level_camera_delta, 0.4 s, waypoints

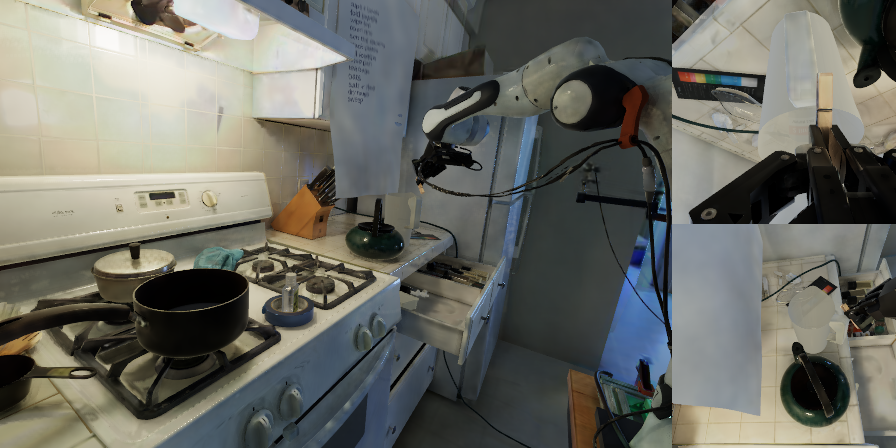R 312 80 1186, -16 83 54, -96 -1 -28, 9. Camera 544, 2 22 98, 100 -8 0

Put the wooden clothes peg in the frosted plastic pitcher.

R478494552511494503491
